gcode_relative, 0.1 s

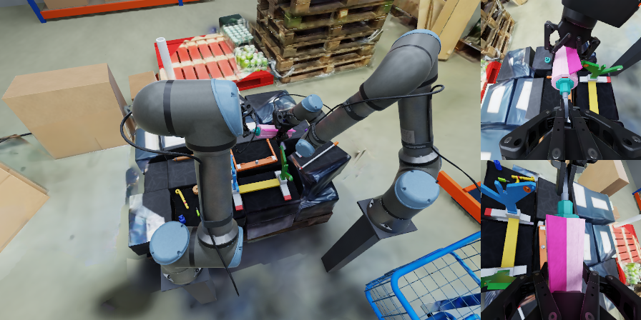R 542 -95 260, 39 38 -84, 91 -3 41, 69. L 520 40 314, 19 -46 -87, -98 -9 -17, 9. Camera -264 245 1146, 59 -12 -79, -22 -98 -1

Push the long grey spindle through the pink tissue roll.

T1 G91 G1 X0.0 Y0.0 Z0.0 A0.0 B0.0 C0.0 S68.9
T2 G91 G1 X0.0 Y0.0 Z0.0 A0.0 B0.0 C0.0 S2.7
